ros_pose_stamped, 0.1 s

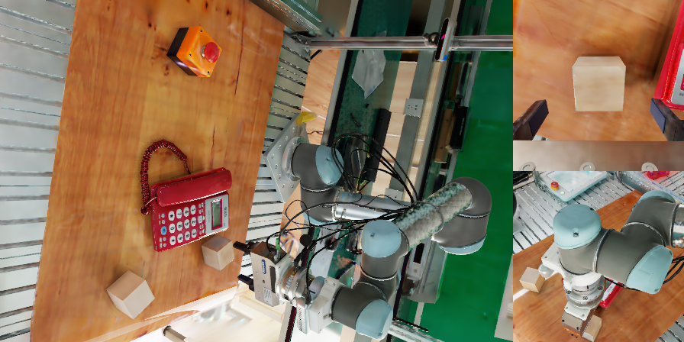R 327 270 104, 0 0 -100, 41 -91 0, 95. Camera 1078 -49 643, -81 9 -58, -58 -17 79
pose: {position: {x: 0.3268, y: 0.2697, z: 0.1045}, orientation: {x: -0.978, y: -0.210, z: 0.000, w: 0.001}}
gripper: {position: 0.0953}

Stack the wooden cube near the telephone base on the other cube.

pose: {position: {x: 0.3242, y: 0.2689, z: 0.1034}, orientation: {x: -0.978, y: -0.208, z: 0.001, w: 0.001}}
gripper: {position: 0.0961}
